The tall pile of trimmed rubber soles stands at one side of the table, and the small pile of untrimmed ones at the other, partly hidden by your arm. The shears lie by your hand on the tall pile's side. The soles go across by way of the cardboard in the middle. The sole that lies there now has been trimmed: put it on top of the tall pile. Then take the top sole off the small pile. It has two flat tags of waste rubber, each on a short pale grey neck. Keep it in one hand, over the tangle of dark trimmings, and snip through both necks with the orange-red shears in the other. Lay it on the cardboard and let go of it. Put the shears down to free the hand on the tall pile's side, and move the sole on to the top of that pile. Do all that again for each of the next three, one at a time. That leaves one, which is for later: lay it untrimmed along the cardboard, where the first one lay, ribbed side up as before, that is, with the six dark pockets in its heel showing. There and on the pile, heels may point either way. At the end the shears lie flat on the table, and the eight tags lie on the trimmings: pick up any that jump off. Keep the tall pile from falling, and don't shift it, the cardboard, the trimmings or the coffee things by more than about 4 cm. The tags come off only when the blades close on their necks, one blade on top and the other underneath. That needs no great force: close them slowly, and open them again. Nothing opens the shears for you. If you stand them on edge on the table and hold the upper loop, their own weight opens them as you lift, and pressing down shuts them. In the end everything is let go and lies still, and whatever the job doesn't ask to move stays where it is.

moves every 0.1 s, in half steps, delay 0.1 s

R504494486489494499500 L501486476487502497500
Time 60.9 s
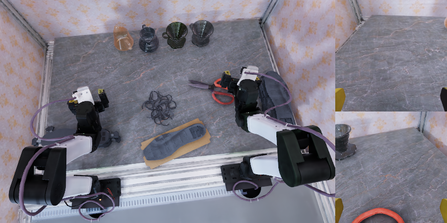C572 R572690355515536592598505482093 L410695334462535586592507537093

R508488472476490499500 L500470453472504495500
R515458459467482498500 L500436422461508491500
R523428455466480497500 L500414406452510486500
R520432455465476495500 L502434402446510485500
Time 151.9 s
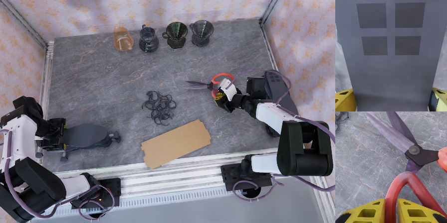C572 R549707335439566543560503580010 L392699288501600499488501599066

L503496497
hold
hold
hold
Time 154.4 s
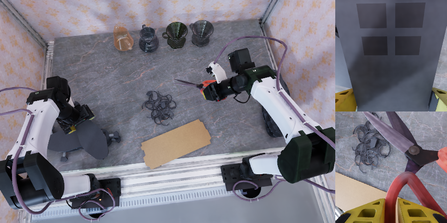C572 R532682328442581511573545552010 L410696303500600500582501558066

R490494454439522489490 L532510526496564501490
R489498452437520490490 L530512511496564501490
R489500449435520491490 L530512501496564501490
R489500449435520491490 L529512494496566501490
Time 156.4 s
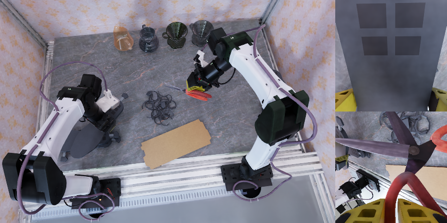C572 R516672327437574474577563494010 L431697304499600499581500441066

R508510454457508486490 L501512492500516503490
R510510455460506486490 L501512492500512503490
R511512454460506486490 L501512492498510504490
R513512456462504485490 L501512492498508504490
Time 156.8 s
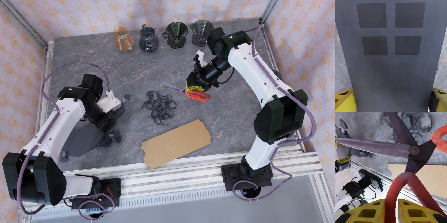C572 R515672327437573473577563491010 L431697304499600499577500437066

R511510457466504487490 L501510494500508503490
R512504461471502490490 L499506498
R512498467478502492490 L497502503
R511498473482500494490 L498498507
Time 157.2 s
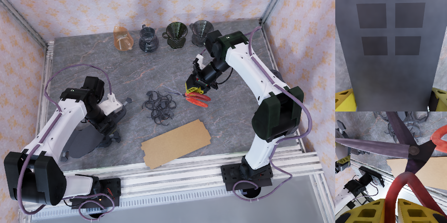C572 R516674324439572467579559484010 L432699302499600497575499434066

R509498480488500495490 L498498507
R507500486492500496490 L499498506
R504500492
R502500496
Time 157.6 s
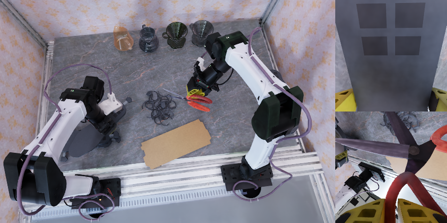C572 R517673322440571463580556480010 L431698303498600499575500434066

hold
R492498496488504502490 L509502505500516500490
R484496493477508504490 L520504512503532500490
R477502498473510502490 L528508515503546500490
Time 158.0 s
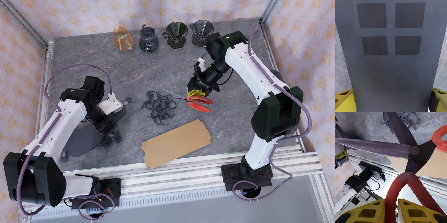C572 R516673321440570462580556478010 L432698303498600499572501431066

R477508501474508501490 L530510517500552500490
R476516502482504500490 L528512518498554501490
R477522501489500499490 L529514520497556503490
R476526499493496501490 L530514524498558501490
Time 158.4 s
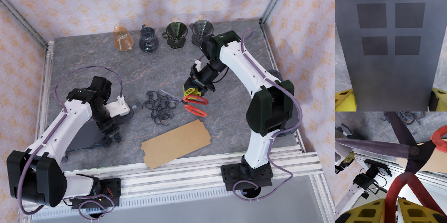C572 R513676322439566456579553469010 L437699304498600501553502415066

R474530501497492500490 L532510528500558500490
R475530505498492501490 L531510531500558500490
R477530506503492503490 L534510531500558500490
R482522510504494505490 L535512533498558501490
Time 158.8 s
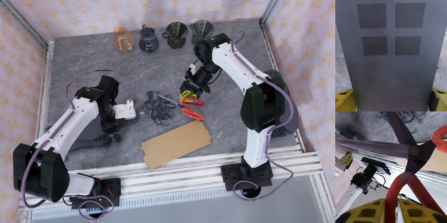C572 R510680320442564450581549469010 L441701306498600501526502404066

R485516513508496506490 L535512533497558500490
R486510514511496509490 L534510537496554501490
R487508513510498512490 L535510539496550501490
R489508512512498514490 L538508552496536501490
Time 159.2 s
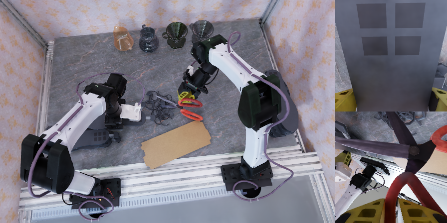C572 R509682321442564449581549469010 L446702310498600501499501400066

R492510509511496517490 L540508560496524501490
R495512507513496518490 L540508563496512501490
R498512504511498519490 L539508553494506502490
R498510504510498515490 L526508528491504502490
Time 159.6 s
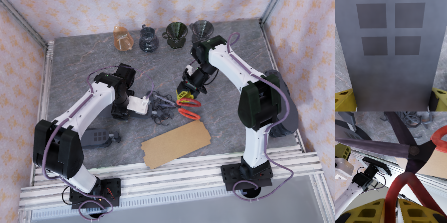C572 R507683321439562450579554471010 L453701321499600505486505401066

R503508503512498514490 L526510507490502503490
R508506504512498514490 L526510491488500505490
R508504504512498514490 L524512488488498505490
R510502502512498511490 L523512486487496503490
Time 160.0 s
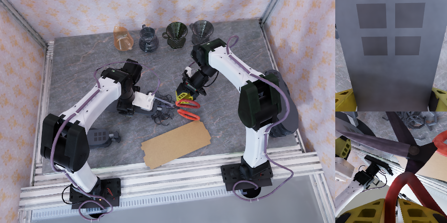C572 R507684321437559450576558471010 L459701324500600506482506402066

R510500502512498508490 L517512486487492503490
R508500501512498508490 L517512486488492505490
R508500501511498507490 L518512485488492505490
R508500501512498505490 L513514487488492505490
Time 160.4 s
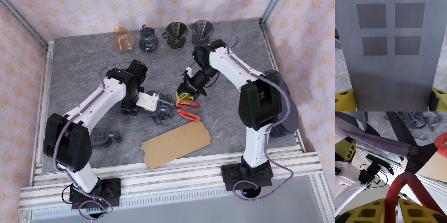C572 R507685321435557450575560471010 L462701324500600506482506402066

R508500501512498505490 L509514489488492505490
R508500501512498505490 L509514489490492503490
R510498502510498502490 L512512490490492503490
R507500505508498501490 L511512488490492503490
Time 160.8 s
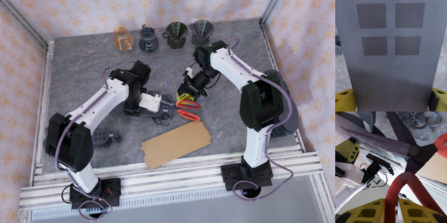C572 R507685320434557450574562472010 L465701323500600506482506402066

R504500505507500499490 L505512491490492503490
R504500505507500499490 L502512493488492505490
R503500503 L498512494488492505490
R501500504 L498514494488494505490
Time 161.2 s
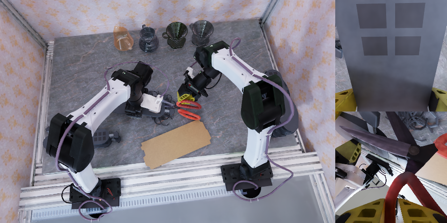C572 R508685320434557452574563474010 L466701323500600506482506402066

L498514491488494505490
L498514491488494505490
L498512491490494503490
L498506491494496502490
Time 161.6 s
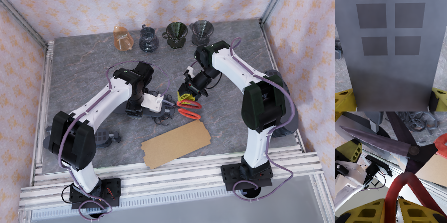C572 R508685321434558452574563475010 L466702322498600503484503401066

L499500496
hold
hold
hold
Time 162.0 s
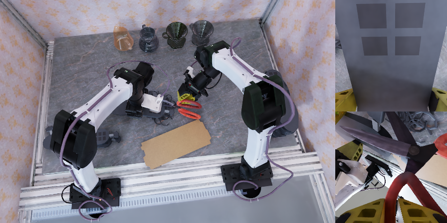C572 R508685321434558452574563475010 L466702322497600501485501401066

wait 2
R497500503501500507490 L500502500
R494498505504500515490 L499500498
R495500504505500519490 L497500500
R497502503508500525490 L496500498
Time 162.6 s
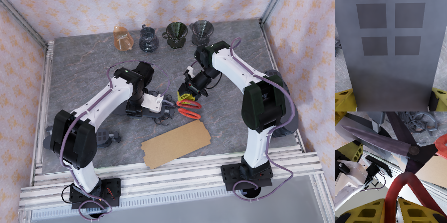C572 R508685321433558453573564475010 L466702322497600501485501401066

R500502500507500528490 L494498499
R502500499509500529490 L493498501
R503500497507500530490 L492496499
R505500496507498530490 L490496501
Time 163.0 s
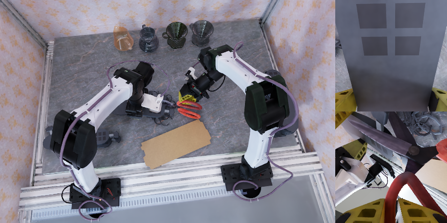C572 R509686321427552455566572476010 L466702322497600501485501401066

R506502495507498530490 L490496501
R506502495509498529490 L490494501
R505502493507498528490 L492494499
R505502493506498526490 L493494501
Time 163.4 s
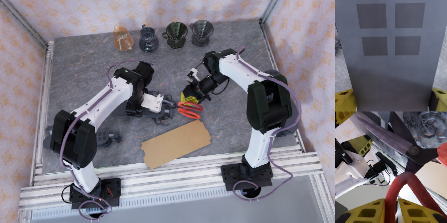C572 R511687320422545457557580479010 L466702322497600501485501401066

R505504493506498523490 L493494501
R505504496506498523490 L493494501
R502504496504500520490 L493496501
R500504497504500520490 L493496501
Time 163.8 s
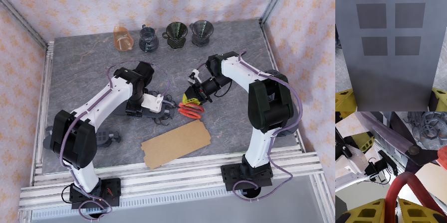C572 R512688320419540458551585483010 L466702322497600501485501401066

R499504498501500520490 L493496501
R499504498501500520490 L494496499
R497504500498502520490 L494496499
R497504500497502521490 L494496499
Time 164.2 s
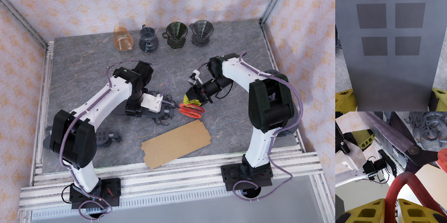C572 R513688319418539458547587487010 L465702322498600501485500401066

R497504500495502522490 L494496499
R494506499495502522490 L494498499
R494506499492504522490 L496498498
R496508498492504522490
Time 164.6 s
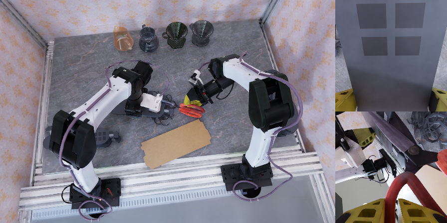C572 R514689319417537459544589490010 L465702322499600501485501401066

R494510499494502521490
R494512499494502521490 L497502497
R494510499491502518490 L500504497
R496508498487504513490 L503504497
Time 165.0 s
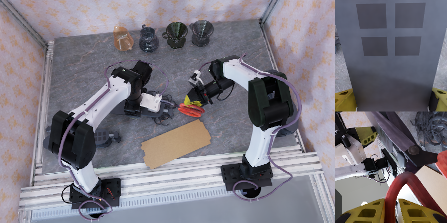C572 R514689319415533459539592494010 L464701322498600501485501401066

R496508498486504509490 L504502499
R496506495484504508490 L503502500
R496506495484504508490 L504500502
R496506495484504506490 L504500502
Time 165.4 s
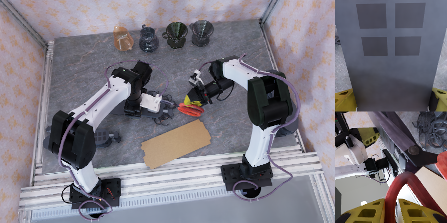C572 R514690320414531460536593494010 L464702322497600501485500401066

R498504494487502503490 L504500502
R501500492489500499490 L504500502
R501500492493500498490 L504500502
R501500494
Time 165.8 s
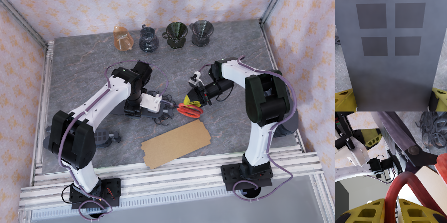C572 R513690320412526459533594489010 L464702322497600501485500401066

hold
hold
hold
R503500495497496487490 L494500492
R506500492495494475490 L486498483503500497490
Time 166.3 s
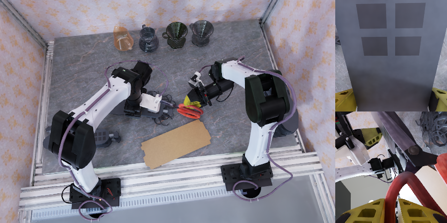C572 R513690319412526459533594488010 L464702321497600501485500401066

R506492495492496465490 L476494468503498497490
R506482498493496457490 L472484463505494496490
R501472502496496454490 L481480471507482496490
R498464507497496456490 L486486477507470496490
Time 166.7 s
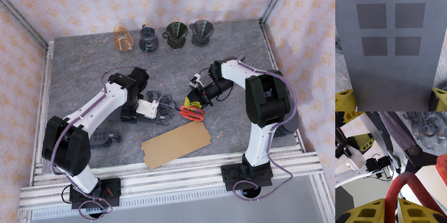C572 R514691318417534456546587480010 L460702314496600498486498401066

R495464509495498457490 L496494483507456496490
R494466508494500455490 L500498482506448498490
R494468505494500455490 L503498479506442498490
R493468504493500454490 L505496475507440496490
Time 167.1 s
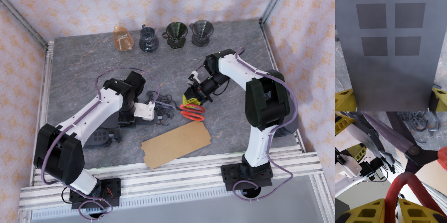C572 R513689319426547452562575477010 L458701309496600498505498400066

R492470506493500457490 L506494466507440496490
R489472509494502458490 L506494464507440496490
R485480513495504465490 L507494465506438498490
R483490514493504470490 L509496467506438498490
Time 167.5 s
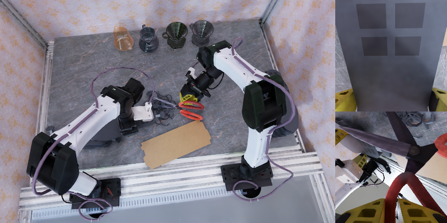C572 R510684320435558450575562475010 L457701303495600498532499405066

R487498516495504478490 L508500470506438498490
R492500515498504486490 L507500471506438498490
R495500512503502495490 L510500478507438496490
R496500511507502499490 L513500484507438496490
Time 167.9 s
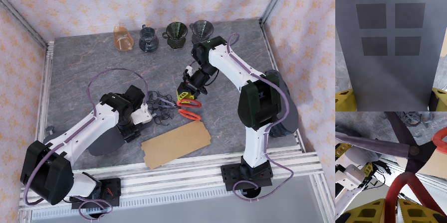C572 R508683321439561449579555471010 L456701296495600497557500418066

R496500511508500504490 L516504492506438495490
R498502510508500506490 L519506497505438496490
R498504510511500509490 L521506506505440496490
R498504510512500514490 L523506509503444497490
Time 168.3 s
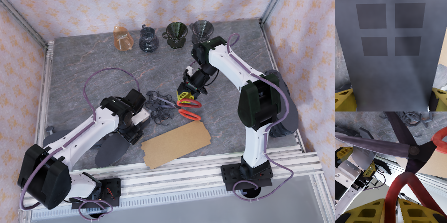C572 R508683320439560448579554471010 L457701294495600497578502437066

R499502511516500516490 L532506526503456497490
R500500513517500517490 L540506542502466499490
R503498513517498514490 L553504557502480496490
R505494512519498510490 L559502558502488496490
